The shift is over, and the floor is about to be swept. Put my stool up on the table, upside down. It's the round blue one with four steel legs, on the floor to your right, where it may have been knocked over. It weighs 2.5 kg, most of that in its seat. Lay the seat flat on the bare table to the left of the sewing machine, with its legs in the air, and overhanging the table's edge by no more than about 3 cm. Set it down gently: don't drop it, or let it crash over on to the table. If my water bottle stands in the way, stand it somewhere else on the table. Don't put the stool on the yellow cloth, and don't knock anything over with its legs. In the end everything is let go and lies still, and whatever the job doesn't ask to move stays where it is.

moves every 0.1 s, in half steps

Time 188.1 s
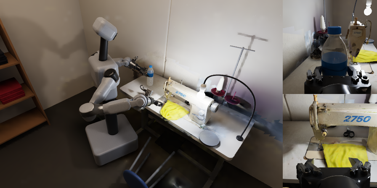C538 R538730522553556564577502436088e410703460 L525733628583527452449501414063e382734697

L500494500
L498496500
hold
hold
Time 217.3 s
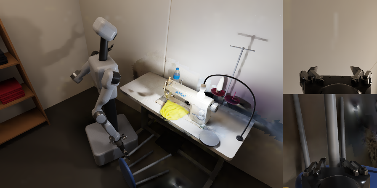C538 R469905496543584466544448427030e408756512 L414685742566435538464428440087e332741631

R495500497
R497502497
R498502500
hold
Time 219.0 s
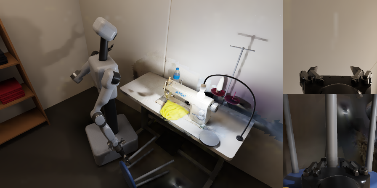C538 R474899480552580470542445427029e408753503 L414685742566435538464428440087e332741631

R511484457496504491500
R512484454496504491500
R516484454496504491500
R516484454494504490500
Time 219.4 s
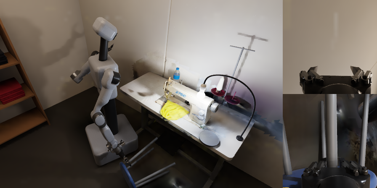C538 R476897473556576467537442428029e409753503 L414685742566435538464428440087e332741631

R517486459494504489500
R517486461496504489500
R517486461496506491500
R517486459494506490500
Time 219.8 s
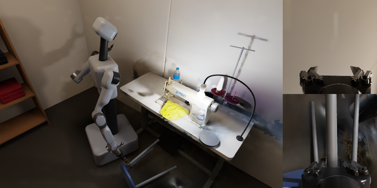C538 R478895466560571463530437428029e411754503 L414685742566435538464428440087e332741631

R519488461496504491500
R519488459495504493500
R518486457493506492500
R519488459496506491500
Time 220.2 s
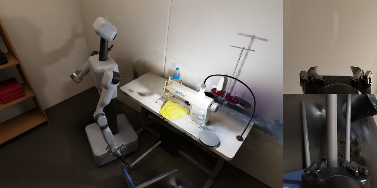C538 R481893459562567460524434429029e415755503 L414685742566435538464428440087e332741631

R516492463497504493500
R518490457495504495500
R520488455495506493500
R519490459497506493500
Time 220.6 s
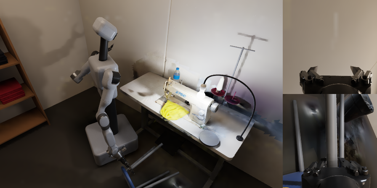C538 R484891452564564457520432429029e419757503 L414685742566435538464428440087e332741631

R517492461499504496500
R517492461498504498500
R517494461498504500500
R520494464500504498500
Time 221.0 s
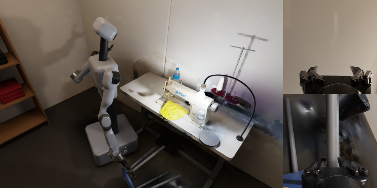C538 R487891446563563455517432429029e423757502 L414685742566435538464428440087e332741631

R521494460500504498500
R514494472
R513496478500504500500
R511498480
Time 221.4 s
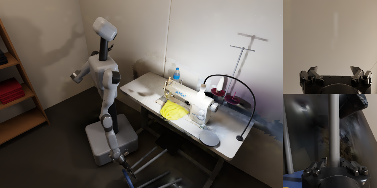C538 R489890441562563454515432428029e426758501 L414685742566435538464428440087e332741631

R513496478
R510496482
R510496484500502498500
R508496483
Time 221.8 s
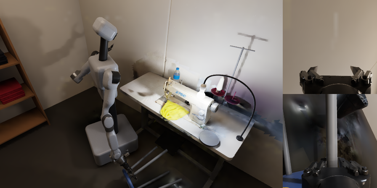C538 R491890438562564454515433427029e429758501 L414685742566435538464428440087e332741631

R510496484
R510496484498502500500
R507496487
R506496489
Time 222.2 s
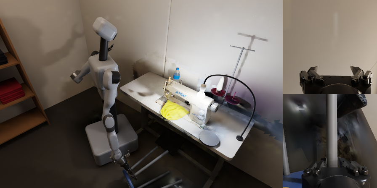C538 R491890436562563453515433428029e431758500 L414685742566435538464428440087e332741631

R507496487500502500500
R509496488
R508496492
R505496495
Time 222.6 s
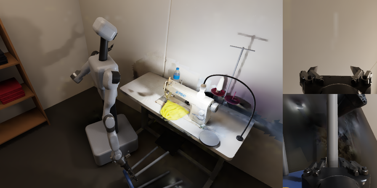C538 R492890435561564453514433427029e431758500 L414685742566435538464428440087e332741631

R505498497
R505498497
hold
hold
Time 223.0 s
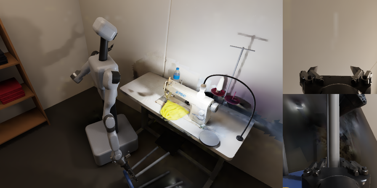C538 R492890435561564453514433427029e432758500 L414685742566435538464428440087e332741631

hold
R510496502
R515496505
R517494508
R511496506
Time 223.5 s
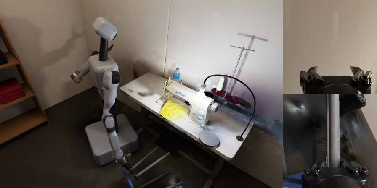C538 R495889435561563453514432428029e431758500 L414685742566435538464428440087e332741631

R507498506
R505500505
R507500506
R509498506
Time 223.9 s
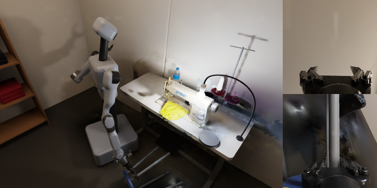C538 R497889436561563453514432428029e430757499 L414685742566435538464428440087e332741631

R507498506
R503500505500500500471
R500502502500500500471
R497504505502500500477
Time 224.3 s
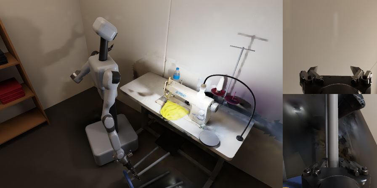C538 R498888436562563452513432428024e430757499 L414685742566435538464428440087e332741631

R497504505502500500477
R497504505502500500477
R497504505
R497504503
R497504503
R497504503
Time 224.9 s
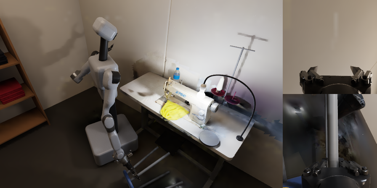C538 R498888436562563453513432427024e430757499 L414685742566435538464428440087e332741631

R497504503
R497504503
R497504503
R497504503
R497504503
R497504503
R497504503
R497504503
R497504503
R497502503
hold
R499500504
hold
R500498502
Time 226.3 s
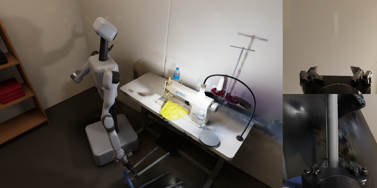C538 R497888436561563453513433427024e429757499 L414685742566435538464428440087e332741631

hold
R500496500
R500496498
R502494498
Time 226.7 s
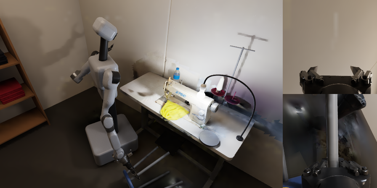C538 R497888437561564453513433427024e428757499 L414685742566435538464428440087e332741631

R503494497
R503492497
R503492495
R504490493
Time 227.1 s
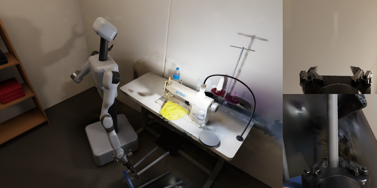C538 R497888438561564453514434427024e427756498 L414685742566435538464428440087e332741631

R504490491
R506488491
R506488489
R506486489
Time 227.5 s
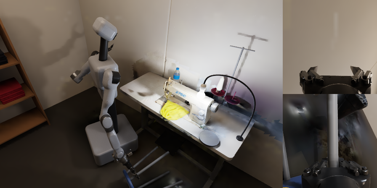C538 R496888438561565454514434426024e426756498 L414685742566435538464428440087e332741631

R507486487
R507486487
R507484485
R507484485
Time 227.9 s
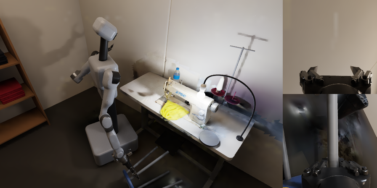C538 R496888439561565454515434426024e425756498 L414685742566435538464428440087e332741631

R509482486
R511482486
R511482486
R516482485
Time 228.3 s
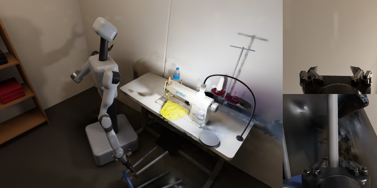C538 R495888439560566454515434426024e424755497 L414685742566435538464428440087e332741631

R518480485e505492485
R518480485e503492484
R519480486495498497490
R516482485
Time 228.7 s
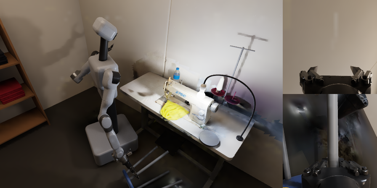C538 R496887439560565454515434426024e424755496 L414685742566435538464428440087e332741631

R511482486
R508486490
R506488491
R506490491
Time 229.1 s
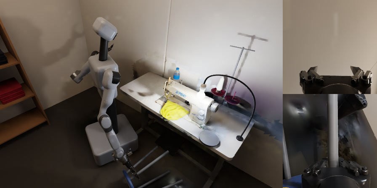C538 R496886438561565454515434427024e423754495 L414685742566435538464428440087e332741631

R506488491
R506488491
R506488491
R506488491
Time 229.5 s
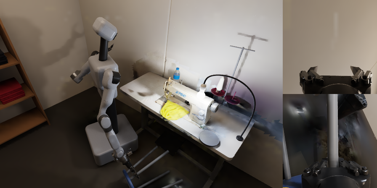C538 R496886438561565454515434427024e423754495 L414685742566435538464428440087e332741631

R506488491
R506488491
R506490489
R506490489
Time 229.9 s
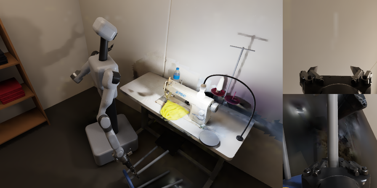C538 R496885438561565454515434427024e422753495 L414685742566435538464428440087e332741631

R506488489
R506488491
R506490493
R505492495
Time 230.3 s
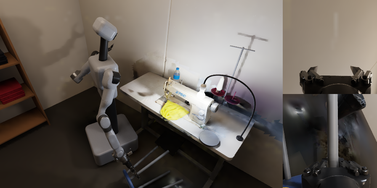C538 R496884438561564453514433427024e422753494 L414685742566435538464428440087e332741631

R505492495
R503492495
R503492495
R503490495
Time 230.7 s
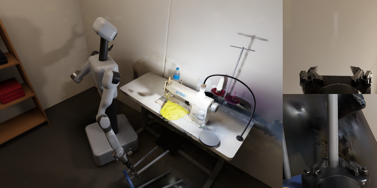C538 R496884438561564453514433427024e421753494 L414685742566435538464428440087e332741631

R505490495
R505490495
R505490495
R503490497
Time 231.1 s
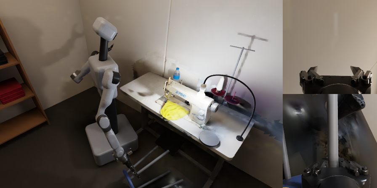C538 R497883438561564453514433427024e420752493 L414685742566435538464428440087e332741631

R503488497e499490485
R503488497e497490485
R504488499
R504490501
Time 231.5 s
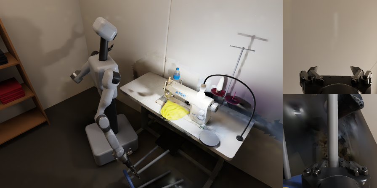C538 R497881437561564453514433427024e419750491 L414685742566435538464428440087e332741631

R504490501
R502488498
R503486497
R503484497
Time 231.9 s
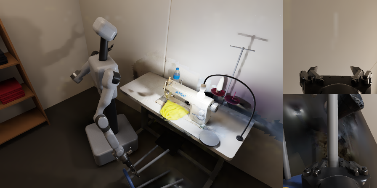C538 R496880438561564453514433427024e417749490 L414685742566435538464428440087e332741631

R503484497
R505484497
R505486497
R505484497
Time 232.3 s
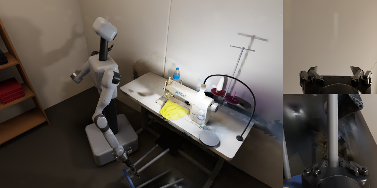C538 R496878437561564453514433427024e416747489 L414685742566435538464428440087e332741631

R503484497
R503484497
R503486497
R505486497
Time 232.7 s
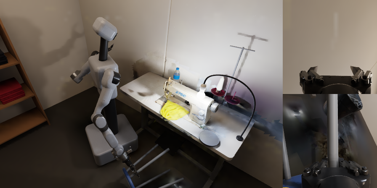C538 R496876437561564453514433427024e414746488 L414685742566435538464428440087e332741631

R505484497
R505484497
R505484497
R505484497
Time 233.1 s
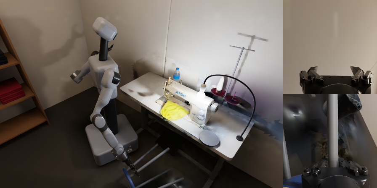C538 R496874437561564453514433427024e413744487 L414685742566435538464428440087e332741631

R504484499
R505486497
R505486497
R505488497
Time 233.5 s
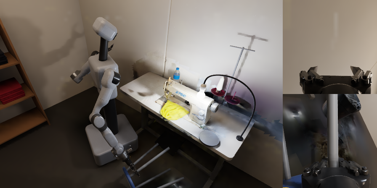C538 R496872437561564453514433427024e411743486 L414685742566435538464428440087e332741631

R504488499
R502490498
R503492497
R503494497
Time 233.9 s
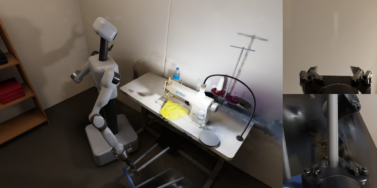C538 R496871437561564453514433427024e411743486 L414685742566435538464428440087e332741631

R505494497
R505494497
R505494497
R502496498
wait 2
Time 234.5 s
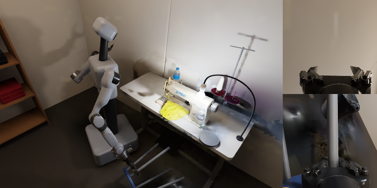C538 R497870437561564453514433427024e411742486 L414685742566435538464428440087e332741631

hold
R500500500
R500498500
R500496500
R500496498
R500494498
R501492496
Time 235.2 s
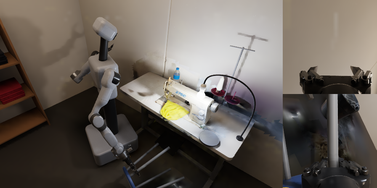C538 R497869437561564453514433427024e410742485 L414685742566435538464428440087e332741631

R503492497500498500490
R503490497
R502490498
R500490498500496500490
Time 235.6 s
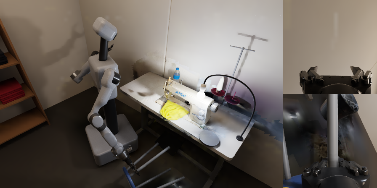C538 R497867436561563453514433428024e409740484 L414685742566435538464428440087e332741631

R500490498
R501486496
R502486498
R502484498502496500490
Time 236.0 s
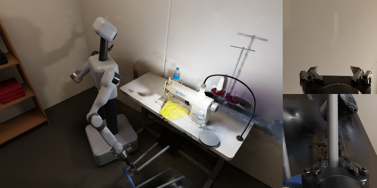C538 R497865435562563454515432428024e408738482 L414685742566435538464428440087e332741631

R503484497
R501482494
R501480494500498500490
R503480497
